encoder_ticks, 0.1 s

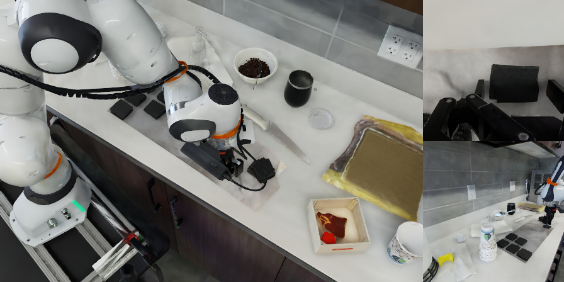R joints -27 15 -4 -145 3 161 -39, 390 -239 11, 0 0 -100, -9 100 0, 75. Camera -50 -661 1043, 39 41 -82, 72 -69 0
1737,2222,2002,398,2080,3877,1601,75

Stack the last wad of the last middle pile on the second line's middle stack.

1737,2222,2002,398,2080,3877,1601,35
